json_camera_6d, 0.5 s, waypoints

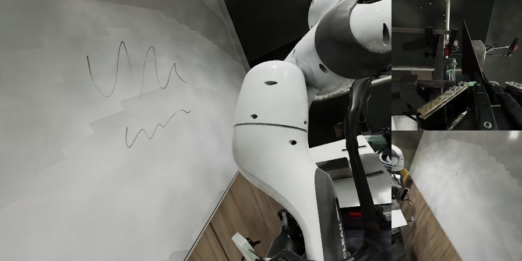R 272 193 479, 59 -52 62, -53 -83 -19, 4. Camera 428, -43 -88 -18
{"arm": {"position": [0.272, 0.193, 0.479], "rotation": [-0.609, 0.218, 0.763, -0.529, -0.828, -0.187], "gripper": 0.004}}

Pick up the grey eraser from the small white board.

{"arm": {"position": [0.280, 0.190, 0.484], "rotation": [-0.619, 0.221, 0.753, -0.509, -0.844, -0.171], "gripper": 0.000}}
